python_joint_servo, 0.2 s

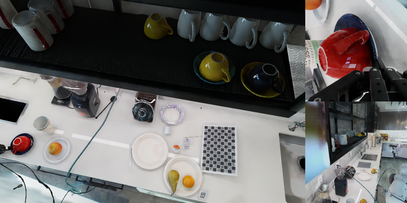R joints 66 72 4 -61 -49 91 53, 399 501 25, 49 -67 -56, -33 45 -83, 4. Camera 321 -417 1199, 46 13 -88, 25 -97 -1
arm.servo_j([1.150, 1.251, 0.064, -1.072, -0.851, 1.596, 0.930])
arm.gripper.move(0.004)

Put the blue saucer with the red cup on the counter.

arm.servo_j([1.154, 1.267, 0.062, -1.054, -0.852, 1.587, 0.927])
arm.gripper.move(0.000)
